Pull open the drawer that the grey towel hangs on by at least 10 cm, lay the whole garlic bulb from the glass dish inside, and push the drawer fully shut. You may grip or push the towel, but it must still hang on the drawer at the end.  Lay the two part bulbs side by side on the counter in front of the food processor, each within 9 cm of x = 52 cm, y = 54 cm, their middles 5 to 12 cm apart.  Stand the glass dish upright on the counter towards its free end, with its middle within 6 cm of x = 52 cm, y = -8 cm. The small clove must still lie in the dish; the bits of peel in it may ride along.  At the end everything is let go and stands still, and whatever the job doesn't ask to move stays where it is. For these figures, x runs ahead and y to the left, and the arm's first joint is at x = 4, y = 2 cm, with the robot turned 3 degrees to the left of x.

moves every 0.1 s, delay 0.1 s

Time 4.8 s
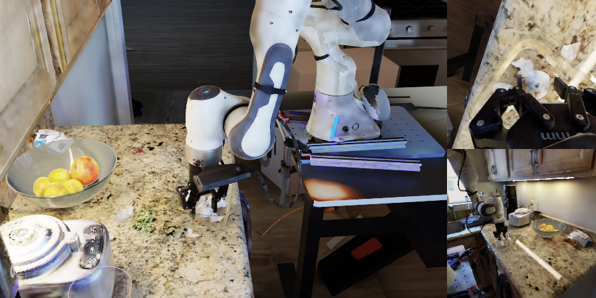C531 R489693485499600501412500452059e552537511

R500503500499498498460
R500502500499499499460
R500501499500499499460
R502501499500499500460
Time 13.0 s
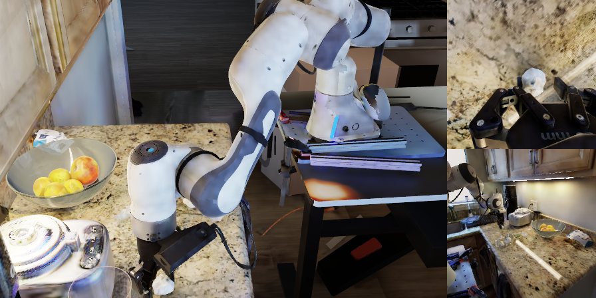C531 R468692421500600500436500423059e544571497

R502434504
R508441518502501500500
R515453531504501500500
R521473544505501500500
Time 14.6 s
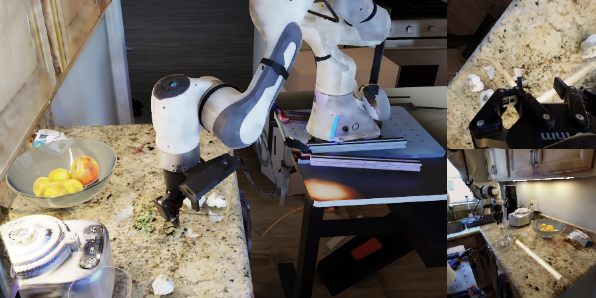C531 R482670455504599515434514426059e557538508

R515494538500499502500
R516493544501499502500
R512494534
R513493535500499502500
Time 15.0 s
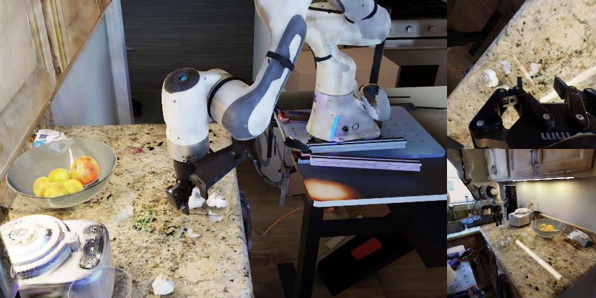C531 R486670466505598519434517427059e559533512

R514493537501499503500
R514494540501499503500
R512494532
R511494528499500503500
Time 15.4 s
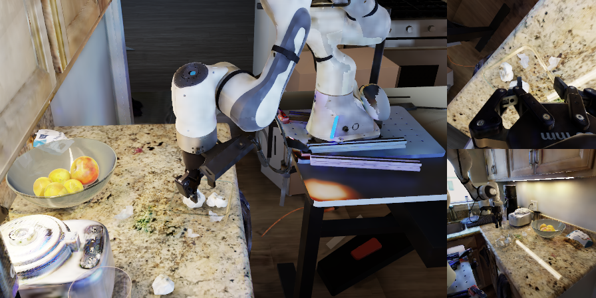C531 R491669479506597523435521427059e562528516

R509494524
R507494521499500503500
R506494518498500503500
R504494514498500503500
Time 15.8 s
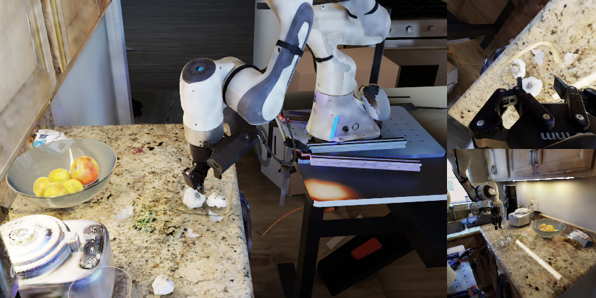C531 R494669485506597525435523428059e563525519

R503495511498500503500
R502495509497500503500
R501496508497500503500
R501496507497500503500
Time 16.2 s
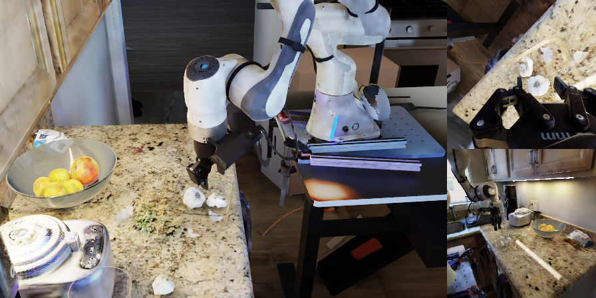C531 R496668490506596527435524428059e564524521

R500495507497500503500
R499495504497500503500
R498495501497500503500
R497496499497500503500
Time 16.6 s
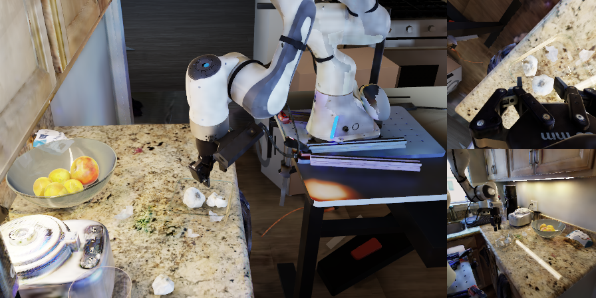C531 R497668492507596527435525428059e564523522

R497496498497500504500
R496496498497500504500
R496496498497500503500
R498497499497500502500
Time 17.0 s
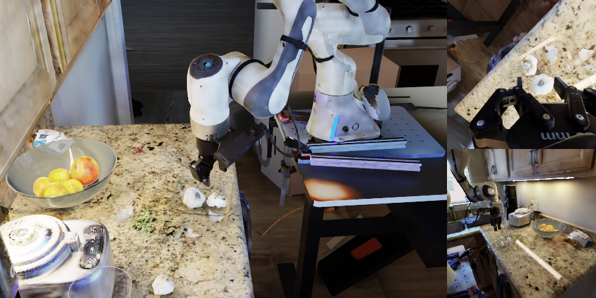C531 R497668492505596527435524428059e565522523

R499498500
R499499500
hold
hold
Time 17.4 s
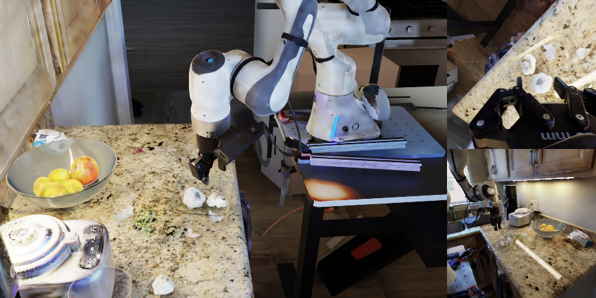C531 R496667492504597525434521428059e565522524

hold
hold
R501515503500501500500
R502529507
R503543510
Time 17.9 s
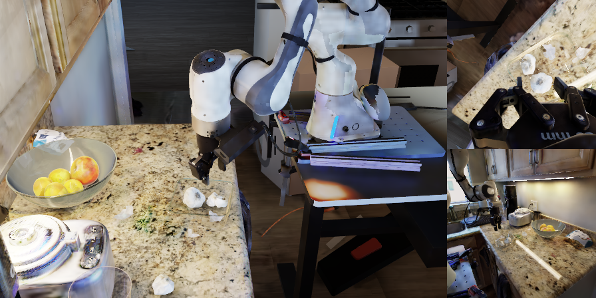C531 R497668492504597524434520428059e565522523

R502552511
R499548510
R497544509
R496538506
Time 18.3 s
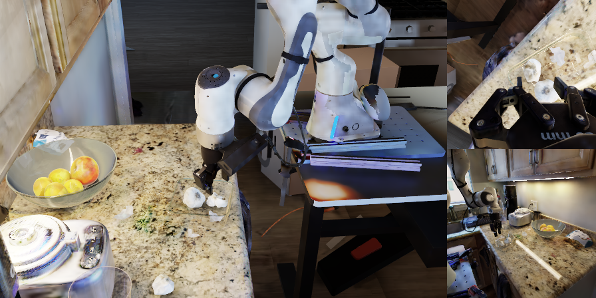C531 R498678495503597524433520428059e564526518

R496533504
R496529503
R496526502
R496520500
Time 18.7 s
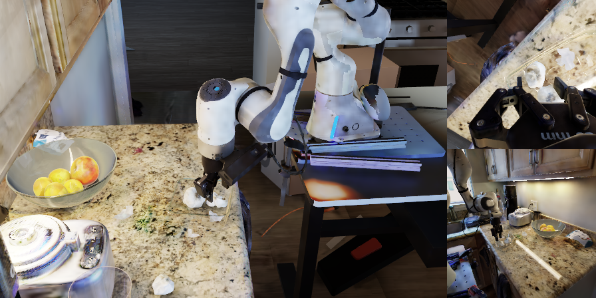C531 R498686498503597525433520428059e561530514

R496519499
R497518498
R497519498
R497520499
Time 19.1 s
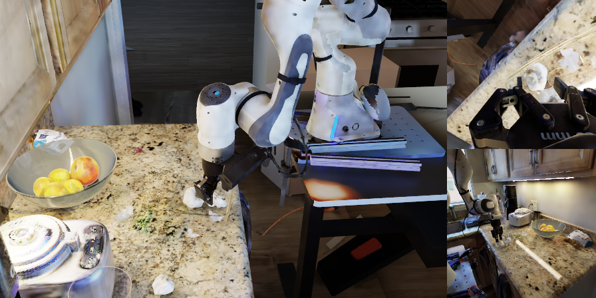C531 R498688498503597525433520428059e560532513

R497521500
R496519499
R496516499
R497513498
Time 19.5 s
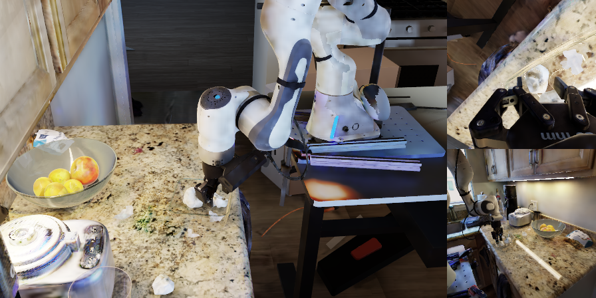C531 R498691499502597525433520428059e559533512

R497512498
R498511497499501498460
R498511497499501498460
R497510498500500498460
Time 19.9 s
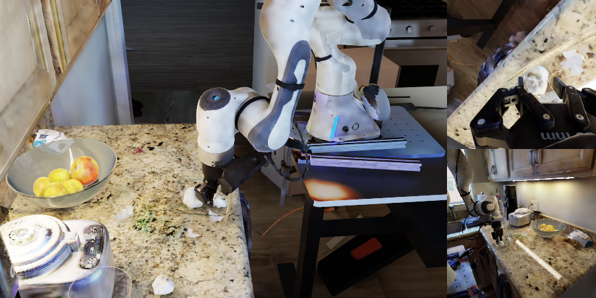C531 R498691498503597524433520429050e559534511

R497508499500500499460
R498505499501500500463
R500504500501500500464
R501504500501500500464
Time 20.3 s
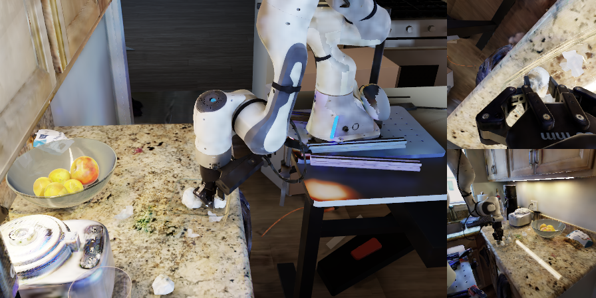C531 R497693498504597524433520428036e558535511

R501504501501500500464
R501504501
R501504501
R501504501
R501504501
R501504501
R501504501
R501504501
R501504501
R501504501
R501504501
R501504501
R501504501
R501504501
R501504501
R501504501
R501504501
R501504501
R503487496
R506470492
R508453488
R512438487
R514432484501500498490
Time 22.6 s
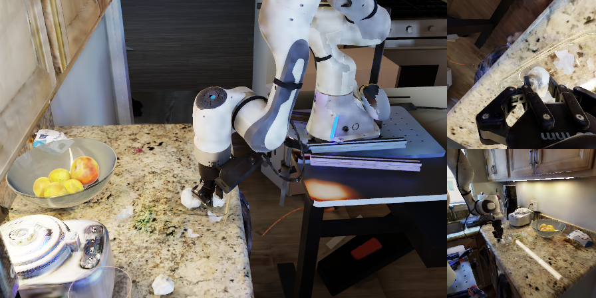C531 R496688495502597524434519427036e560533512

R515432484
R509449478501496498490
R501464472502492499490
R498479474503491499490
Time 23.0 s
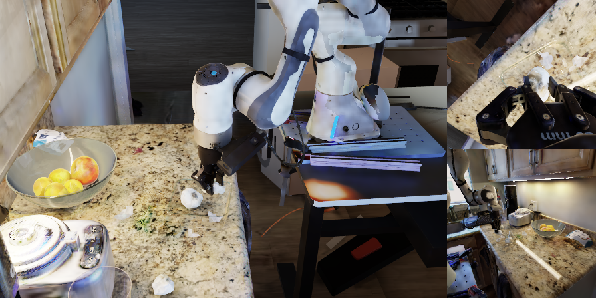C531 R496673487502598522437518425036e565525519

R493489471504488500490
R489494467504486500490
R486498467504485500490
R483500464505485500490
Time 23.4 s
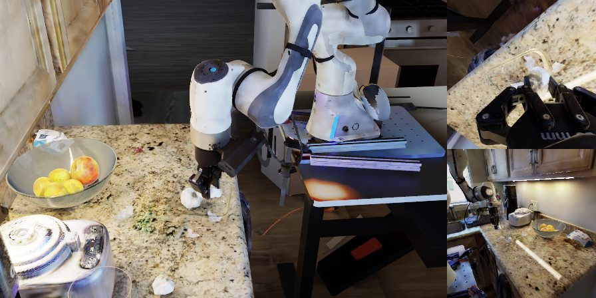C531 R494669476499598521446517417035e565526517

R480500463505484500490
R480500465505485500490
R479499464505485500490
R479499463505484500490
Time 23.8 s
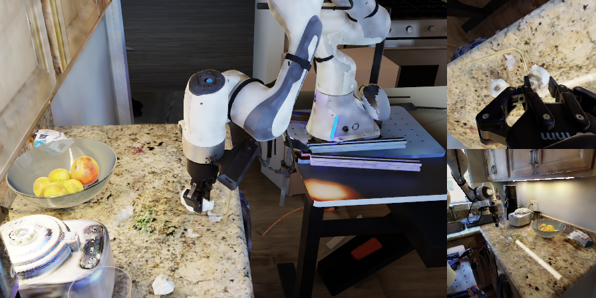C531 R489670464495598521460517410035e563532511

R480498463504485500490
R479500462504485500490
R479502461505484500490
R482503468505486500490
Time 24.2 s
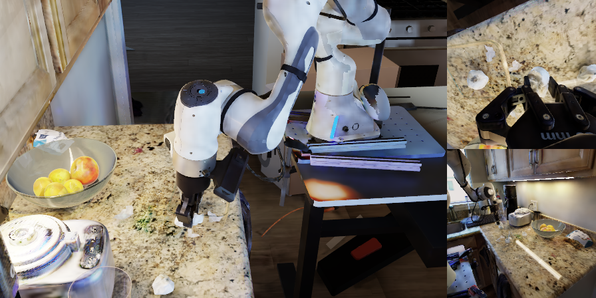C531 R483670452492598520474517405035e560539506

R485516476505490501490
R489528483505492501490
R493536492505495501490
R495538496504497501490
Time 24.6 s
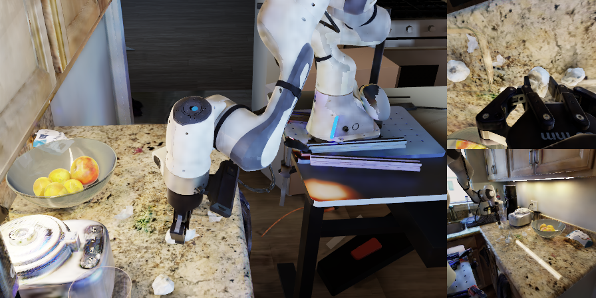C531 R479676444491598520484518403035e557546502

R496533498503498501490
R496524497
R497517496
R498512495
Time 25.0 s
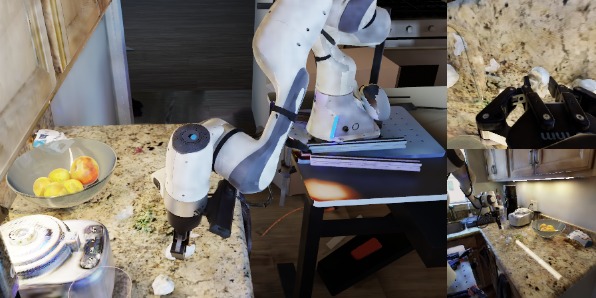C531 R478687445490597523486521403035e555554498

R499510495
R500508495
R500507496
R500506496
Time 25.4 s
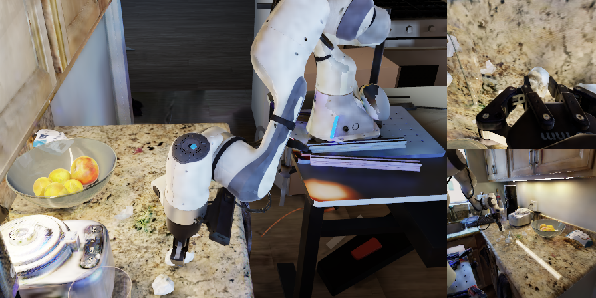C531 R478691444490597523487522403035e554558497

R500506496
R500506496
R500504497
R500501497
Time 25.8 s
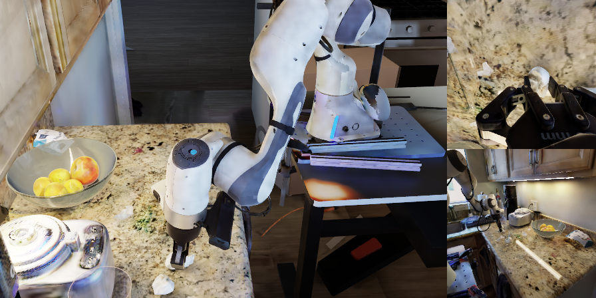C531 R478694444490597523487522403035e553559496

R500499497499500501519
R500499497499500501519
R501499497499500501519
R502499498500500501512
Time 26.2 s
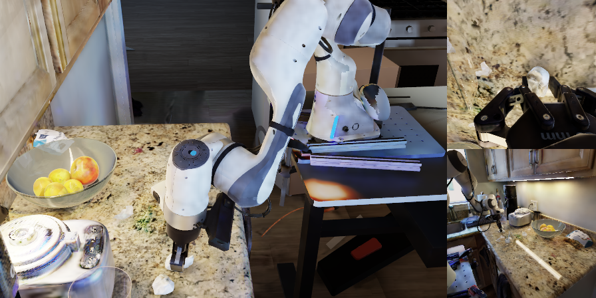C531 R477694444490597522487521403046e553560496

R502498499
R501498500
R501498500
R501498500
R501498500
R501498500
R500498501
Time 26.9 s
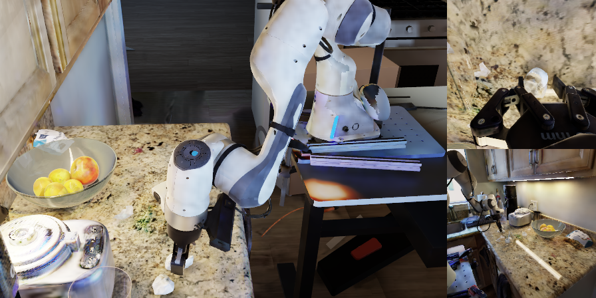C531 R478694443490597522487521403054e553560496

R499498501
R499498502
R498498502
R499498502
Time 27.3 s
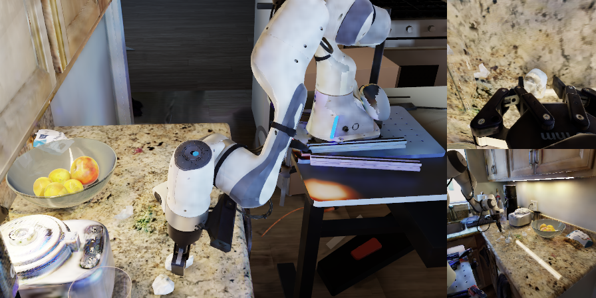C531 R478694443489597522486521403054e553560496

R499499502
R500499502
hold
hold
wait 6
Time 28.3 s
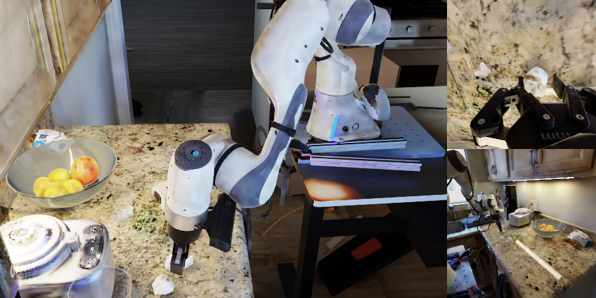C531 R478694443489597522486521403054e554559496

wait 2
R503480496
R505461491
R508444488
R511434489
R513439506501501496483
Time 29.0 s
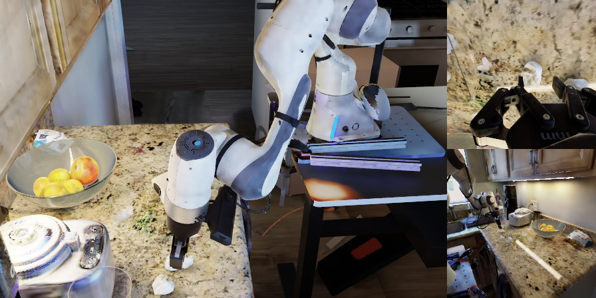C531 R478682439487597522487520403054e556554498

R513449523501501494484
R512466540502501493487
R511478550502501492500
R511485551502499491500
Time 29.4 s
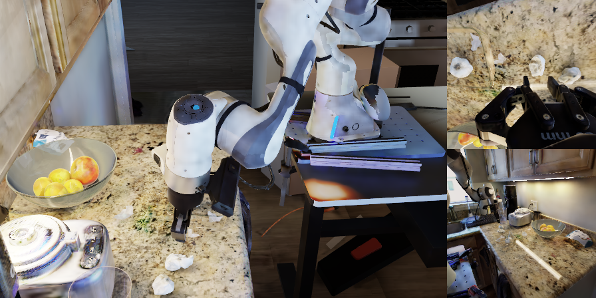C531 R480670444491597523485522404038e558544503

R510490541501498492500
R509490534500498493500
R507490528500498493500
R506491524500498494500
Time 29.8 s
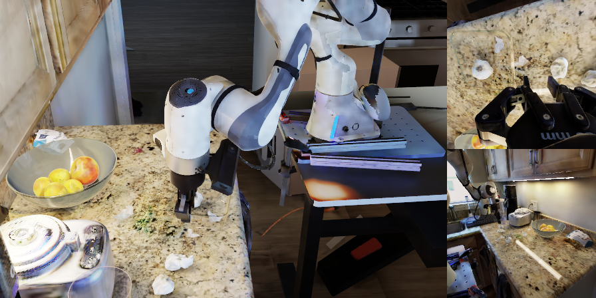C531 R482668457496597525485525404038e558538508

R504491521499498495500
R503492518499498495500
R502492514499498496500
R501492511499498496500
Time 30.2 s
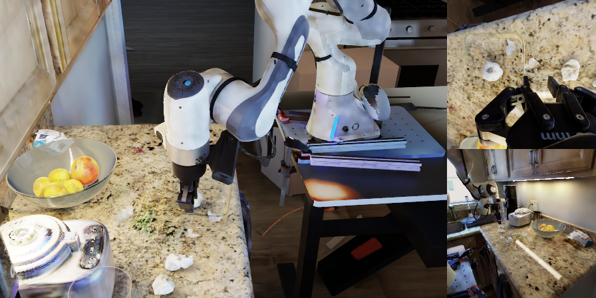C531 R483667464500597526485526405038e558534511

R501493510499498496500
R500493509499498496500
R500493510499498496500
R499493507499498497500
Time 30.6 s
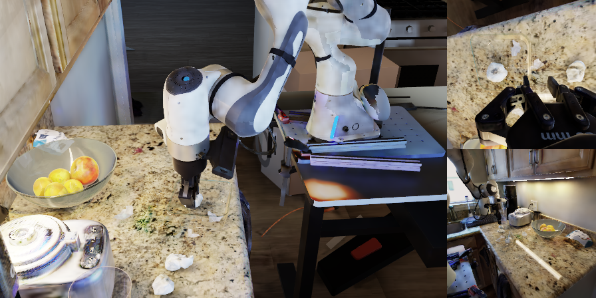C531 R484666467501596526486526405038e558533512

R499493504499498497500
R499494501499498498500
R499494500499498498500
R498495500499498498500
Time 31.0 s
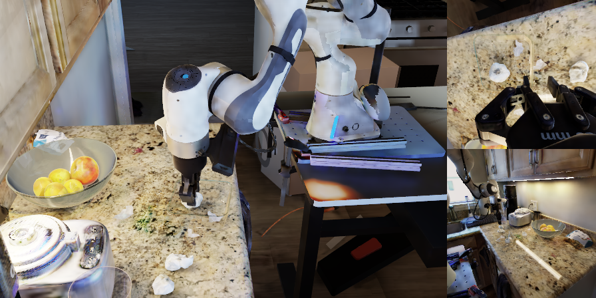C531 R484666468502596526486526405038e558532513

R498495500499498498500
R498495500
R499496499
R500498498
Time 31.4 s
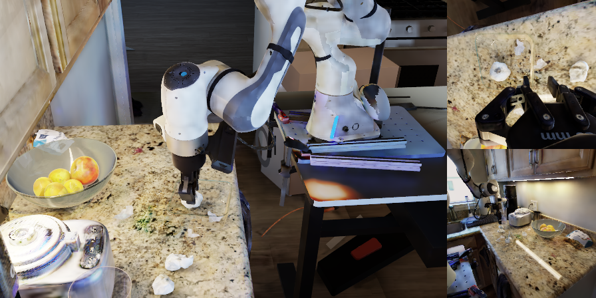C531 R484664469503597526488526404038e558531514

R501500497
R501502497
R501502497
R500502498
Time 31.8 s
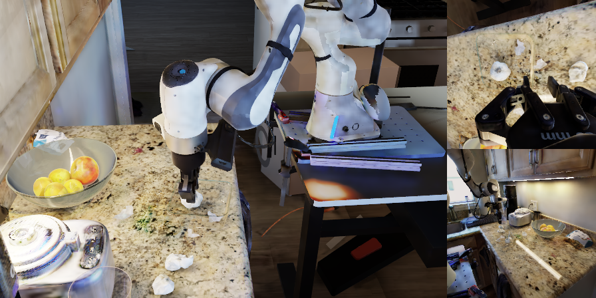C531 R484664469503597525488526404038e558531515

R499501498
R499501499
R499501499
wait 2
R498516502500499500500
R497531504
R497544507
R496551508
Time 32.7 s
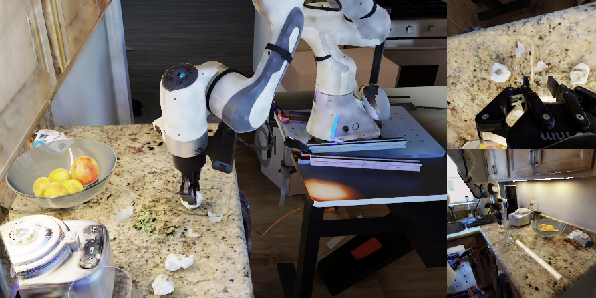C531 R485667469504596526489526404038e557532514

R495546507
R496540506
R496533504498498502500
R497528503498498502500
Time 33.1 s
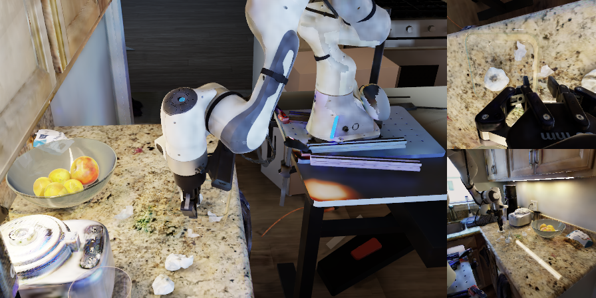C531 R485680472505596527489528405038e554539509

R497524503498499502500
R497520502498499502500
R496515501497499502500
R496513501497499502500
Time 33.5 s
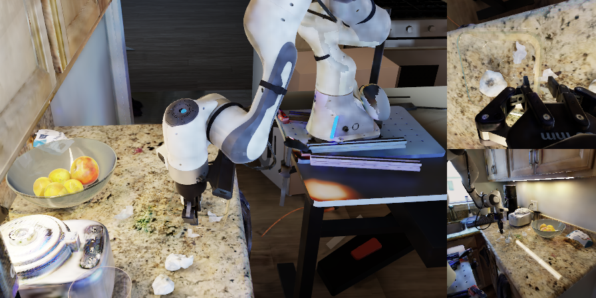C531 R485685473505596528489528405038e553541507

R496513501497499501500
R497513502
R497515502
R496515502498499502500
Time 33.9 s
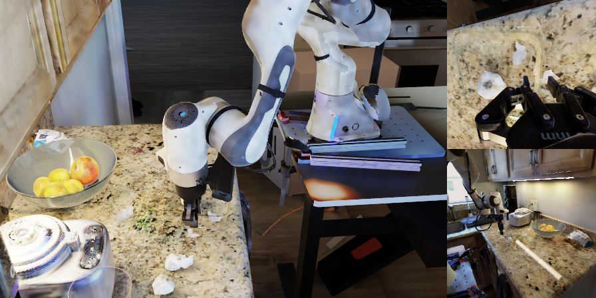C531 R485687474505596527490528404038e552542507

R496512501498499502500
R496509500498499502500
R496507499498499502500
R496505498498499502500
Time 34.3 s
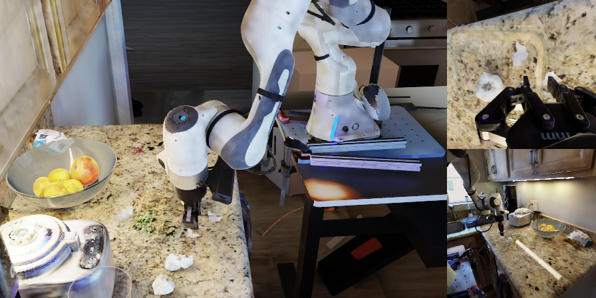C531 R485689475505596527490528404038e551544506

R496505498498499502462
R497505499498499502462
R499504500499500501465
R500502502500500501475
